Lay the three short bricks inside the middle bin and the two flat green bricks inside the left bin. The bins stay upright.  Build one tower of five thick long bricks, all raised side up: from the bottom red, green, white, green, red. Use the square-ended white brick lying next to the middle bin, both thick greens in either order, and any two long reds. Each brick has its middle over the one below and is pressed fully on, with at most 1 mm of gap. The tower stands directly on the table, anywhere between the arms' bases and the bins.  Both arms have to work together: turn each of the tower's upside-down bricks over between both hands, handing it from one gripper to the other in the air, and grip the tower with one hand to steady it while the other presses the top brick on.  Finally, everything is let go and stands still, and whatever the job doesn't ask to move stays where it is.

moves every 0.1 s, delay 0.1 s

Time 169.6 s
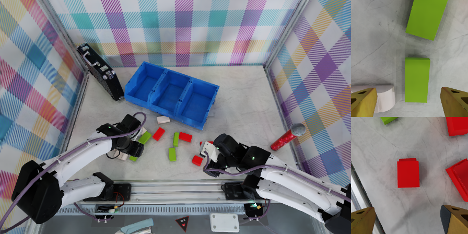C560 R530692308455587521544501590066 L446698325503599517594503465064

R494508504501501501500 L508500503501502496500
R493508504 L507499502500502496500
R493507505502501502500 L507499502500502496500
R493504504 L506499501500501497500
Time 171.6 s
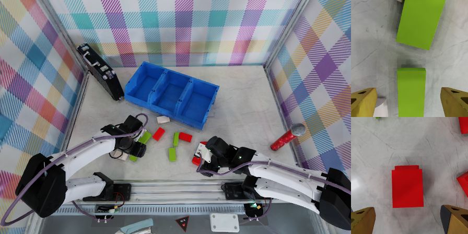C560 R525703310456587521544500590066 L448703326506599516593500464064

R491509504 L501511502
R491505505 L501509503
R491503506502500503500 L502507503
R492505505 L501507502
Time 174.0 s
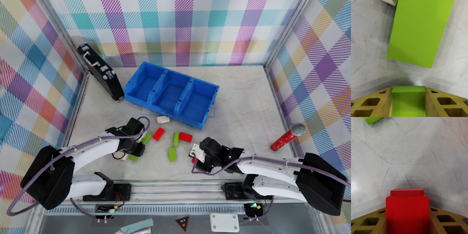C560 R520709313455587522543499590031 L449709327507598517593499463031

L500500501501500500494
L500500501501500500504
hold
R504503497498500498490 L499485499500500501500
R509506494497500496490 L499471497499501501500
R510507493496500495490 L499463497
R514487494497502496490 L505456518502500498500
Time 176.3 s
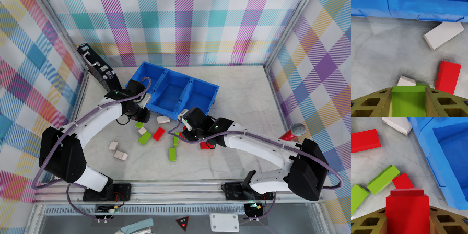C560 R509680341471584545576492565031 L459682361515595528593497462031

R497483531504517499490 L504482524502501498500
R499483531504518498490 L505481527503501498500
R499483535504520498490 L505480532503501497500
R499483537504521498490 L505480534503501497500
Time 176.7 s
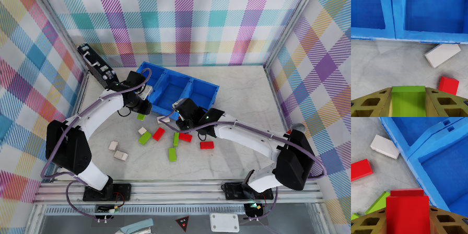C560 R503675352476582552584490554031 L460678370517593532592496462031

R501485536505521498490 L503481534503501497500
R503486536505522498490 L503481533503501498500
R504488535505522498490 L503482533503501498500
R504488536505522498490 L502482533503502498500
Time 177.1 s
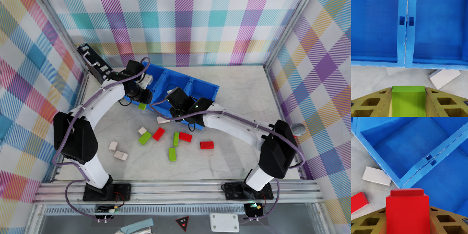C560 R499670363484578560591489539031 L461673382519591536592496462031

R505488536505522498490 L501483533504502498500
R505489535505523498490 L500484533504502498500
R504489536506523499490 L499485533504501498500
R504489537507523499490 L499485534503501498500
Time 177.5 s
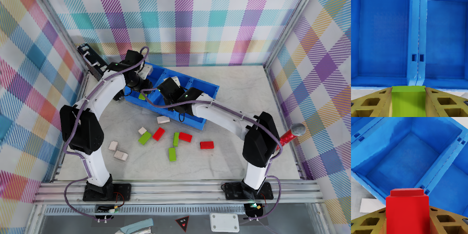C560 R494666375492574567597490522031 L461669394521589541592497461031

R503493539510524501490 L498487534503501498500
R503497541512524503490 L497487534503502498500
R507501528509519501490 L498492521
R507506527509518502490 L498491523503502499500
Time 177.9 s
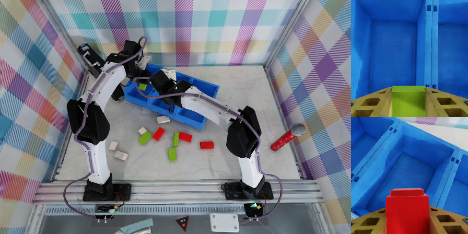C560 R491666386502569573600492505031 L460666406522586545592497461031

R506507530511519504490 L499489528505502498500
R504511535513521505490 L498492540509501497500
R505517537513522504490 L496498544511501497500
R505519535513522504490 L494513538508501498500
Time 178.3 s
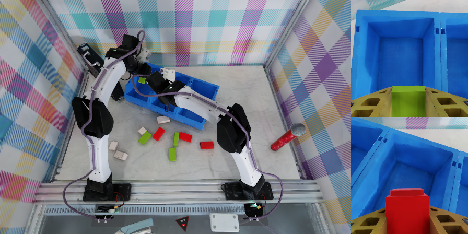C560 R490671393510565576600494492031 L459665414523584549592498460031

R505516534513521504490 L495521535507501498500
R506507525511517503490 L499514525507501498500
R505507526511514503490 L502514524507501498500
R505509528510512503490 L505518523506502498500
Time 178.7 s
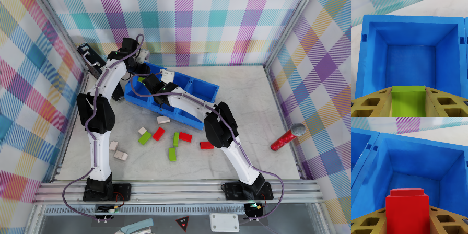C560 R489680402520559578597498477031 L456673422523582552592500460031

R508521527507508501490 L505526524505502498500
R512534523502505498490 L505533521502501499500
R514530515500503497490 L503527516
R515532514500503496490 L504522517
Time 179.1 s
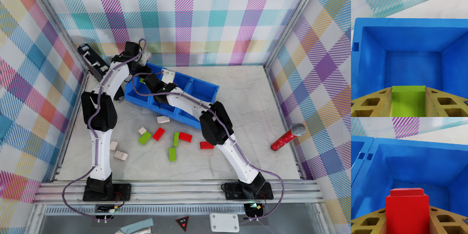C560 R490686409522557580596501473031 L457682426523582552591500459031

R515535514499502496490 L506517520504500498500
R511530511499501496490 L505510518505500498500
R512530513499501497490 L507510519505500498500
R511528513 L509507520506500498500
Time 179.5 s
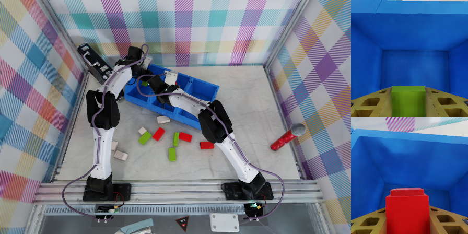C560 R493693413524556579596499471031 L458689428523583552591500459031

R509525513 L510507519506501498500
R507525509 L509508516504501498500
R504523505499501497490 L508506513504500498490
R502519503 L508502512504500498490
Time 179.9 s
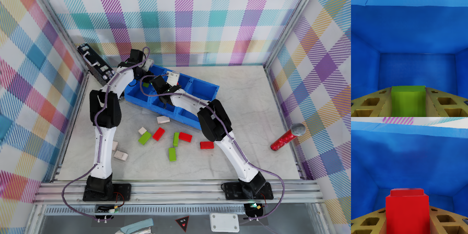C560 R495697416524556579596500471031 L458694431523582552591500459031

R501516502 L508501511504501498504
R501511503 L507503510503500498500
R500508503 L507505509
R500508504 L507505509502501498490
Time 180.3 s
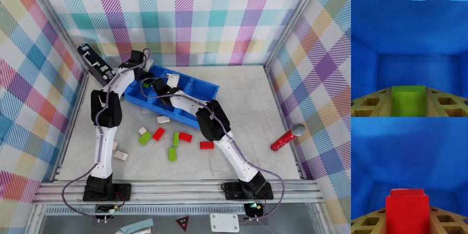C560 R495701416525557579596498471031 L459697431523582552591500459031

R500508504 L508503509503501498490
R500506504 L508501508503501498504
R501504503 L508497508503501498500
R501502503 L508496508503501498500
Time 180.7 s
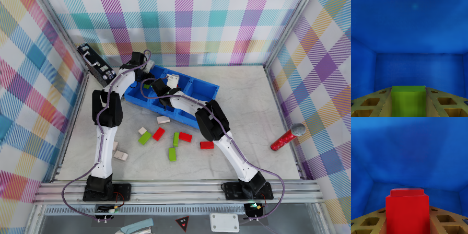C560 R495702416525557578596498471031 L459699432523583551591500459031

R501502503 L507496508503501498490
R501502503 L507496507503501498490
R501502502 L507495507503501498504
R502502501 L507495506503500499500
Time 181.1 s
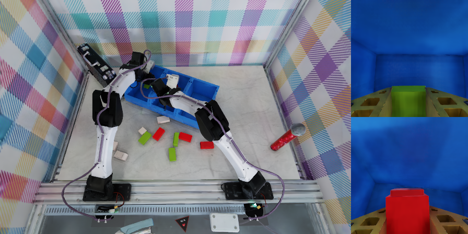C560 R495703416525557579596498471031 L459699432524582552591499459031

R502500501 L506496505
R502499501 L505498503501500499490
R502499501 L503499501
R503499500 L500500500500500500504
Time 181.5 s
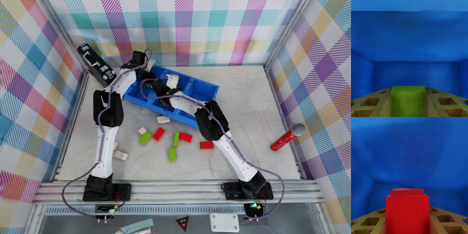C560 R494703417525557579596498471031 L461698434525581553591500458031

R503499500
R502499500
R502500500 L499500499500499500490
hold
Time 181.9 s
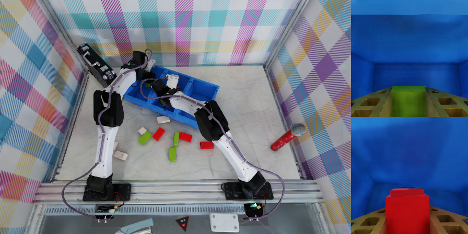C560 R495703417525556579596498471031 L461698434525581554591500458031

L499501499500499500504
L499501498
L499502498
L499501498499500500490
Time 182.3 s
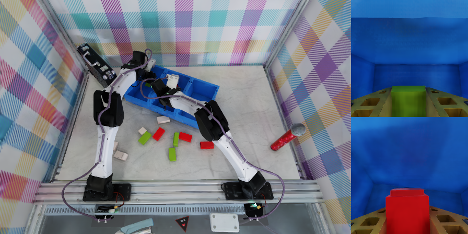C560 R495703417526556579596497471031 L461698434525581554591500459031

L499498499
L499498499500500500504
L499498499
L499498499
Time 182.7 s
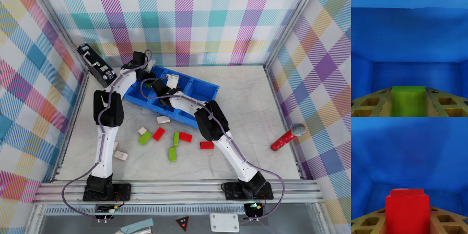C560 R495703417526556579596497471031 L461699434525581553591499459031

L499496500500500500490
L499496500
L500496500500500500504
R500500500500499500514 L500496500
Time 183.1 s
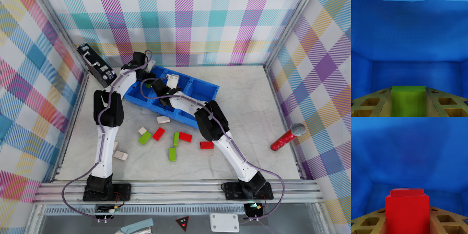C560 R495703417526556579596497471031 L461699434525581553591499459031

R500500499500499500514 L499496500
R501501498499500500513 L499496500500500500514
R503501496 L499496500500500500514
R500490485498501498500 L499496499500500500510
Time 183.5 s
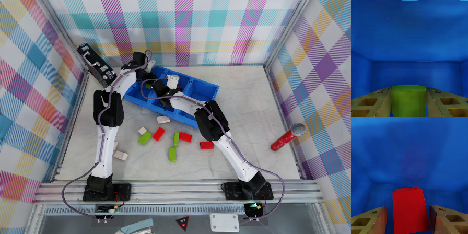C560 R495703417526556579596497471044 L461699433525581553591499459043

R498480474497501497500 L499496498
R496470470498502497500 L499496498
R490449461 L495483487498501501500
R484428456 L491471476496501501500
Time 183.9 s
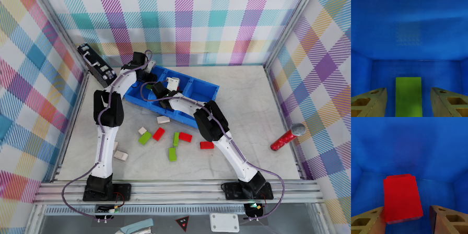C560 R496705412529557577595492470044 L461699433524582552591499459044

R488434464 L492471477496501501500
R490430464 L492456475
R492429463502502501500 L489448473499500500500
R503438468497498500500 L493453466498499500500
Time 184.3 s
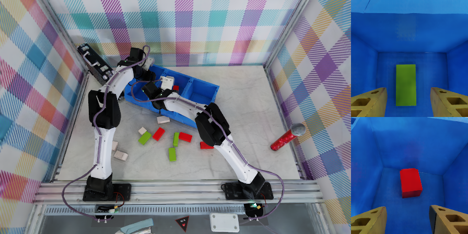C560 R490690402529557577595492470044 L459687427524583551591499459044

R511445472492494500500 L498456464499498500500
R519453480489492500500 L503466465499497501500
R527467482486490499500 L505478467499495501500
R534480483483489497500 L508486467500493501500
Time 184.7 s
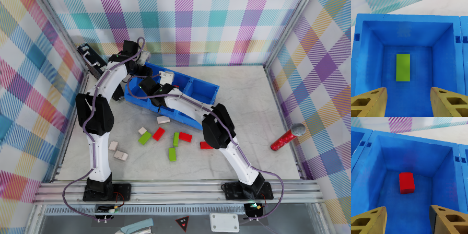C560 R491677398525559577596492475044 L458672419524581553592498460044

R538487480482488496500 L509495464499492501505
R536485478482487497500 L507496465500491501505
R534484473483487499500 L507496468501491501505
R532482471484487500500 L507496468502491501500
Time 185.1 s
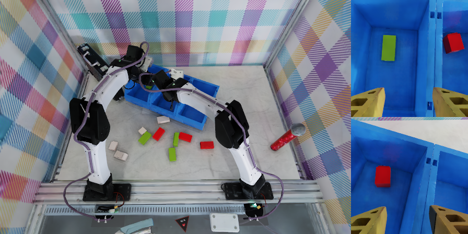C560 R505676394523570568597483485044 L463671404522584549593497465049

R532484468484487500500 L508499468502491501500
R531487467484487501500 L508501468502490501500
R531490464484487501500 L507502469502490501500
R530492462484487502500 L507504469501490501500
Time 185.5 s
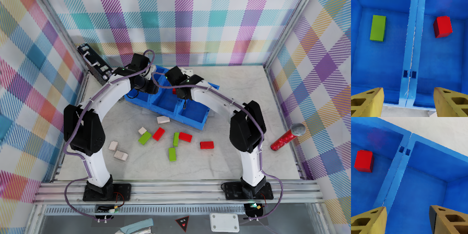C560 R516674388518578560598481495044 L467672391518586548595496470050

R528493461485487502500 L506506469501490501500
R526493460486487503500 L506507469501490501500
R525494458486487504500 L505509468501490501505
R524495457486486505500 L505509468501490502505
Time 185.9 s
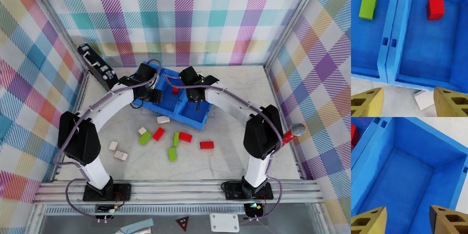C560 R527674380513584552598481506044 L471675379515587546597496476052

R522496455487486505500 L504510467501489502500
R520498454487486506500 L503511466500489502500
R519499453488487506500 L502512465500489503500
R518500454488488506500 L501512465500489503500
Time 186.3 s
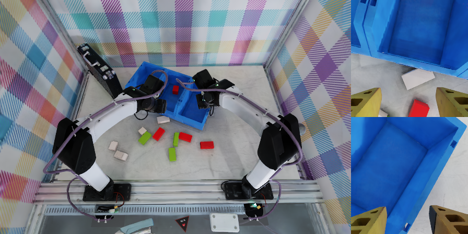C560 R535675370507589545597484516044 L475678367512588545598496481054

R518501454489490506500 L500512465500489503500
R517502453489490507500 L499513464499489504500
R516504452489490507500 L498513464499489504505
R515504451490490508500 L497514463498489505505
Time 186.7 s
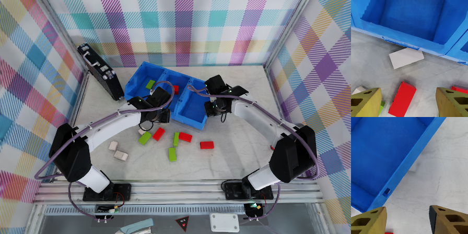C560 R542677361502592540597488522044 L479680358510589544599495486056

R509503457491489508500 L496515462498489505500
R504502463492489509500 L495515462498489505500
R498499473493490508500 L494515462499489505500
R495498478494493507500 L494514463499489505500
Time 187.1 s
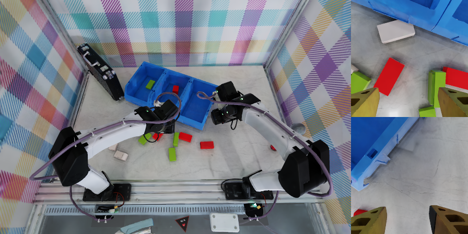C560 R548679353496594535595493529044 L483684344507591542600495493059

R493496482495494505500 L494516464499489506500
R494496482495496505500 L493517464499489507500
R495496483496497505500 L493520464499490508500
R495496483496497505500 L492523464498491510500
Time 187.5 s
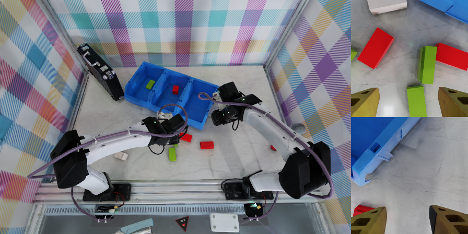C560 R547679352494594534595495532044 L488686332506592540600494499059

R496497485496497504500 L495522466498492510505
R497499489497498502500 L497521468499494510505
R498501494 L493517480500495510500
R499501497 L494513484501495508500
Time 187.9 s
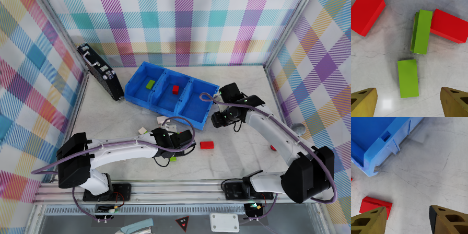C560 R546678349490595531594499534044 L492690320504593536600495501063

L494512487502495508500
L496512486502495508500
L496511489502497508500
L493512499503496507500
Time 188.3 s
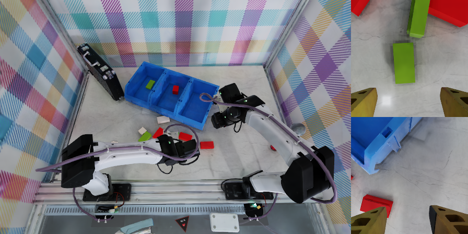C560 R546678348490595530594499534044 L493691316503594535600496504063

L490513506503497507500
L490514509503497506500
L490516510504498506500
L491518510504498506500
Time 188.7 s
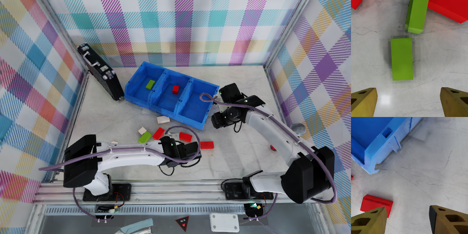C560 R546678348490595530594499534044 L494692315503594535600495506063

L489520511503498506500
L487521511503498507500
L486518509503498507500
L487516507503499508500
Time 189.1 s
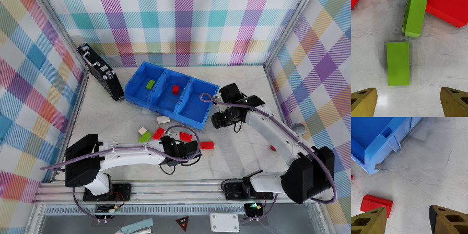C560 R546678348490595530594499534044 L495694317504593536600494507063

L487514505503499508500
L486514505503499508500
L486514505503499508500
L486513505503500508500
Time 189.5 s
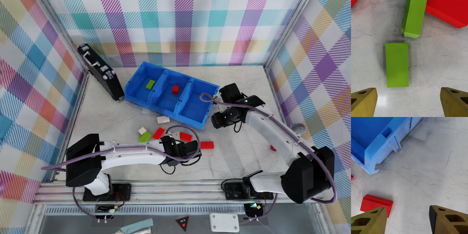C560 R546678348490595530594499534044 L495695317503593536600494507063

L487512505502500507500
L491506504502500505500
L496502503
hold
